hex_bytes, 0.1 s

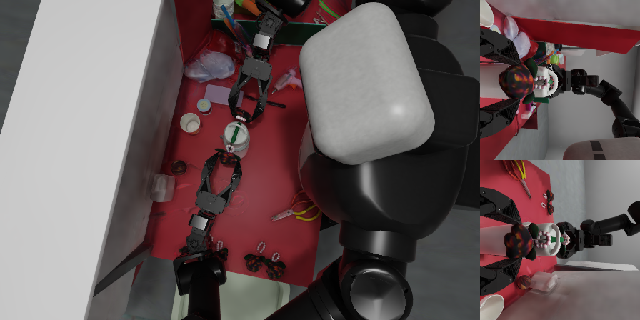R 5 767 229, -30 38 -88, -95 0 32, 53. L -39 766 104, 34 3 94, 94 0 -34, 54. Camera 996, 0 99 13, 100 0 0

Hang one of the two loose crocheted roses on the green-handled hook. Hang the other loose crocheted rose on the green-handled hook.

80080080080080080076E800800800800800800755
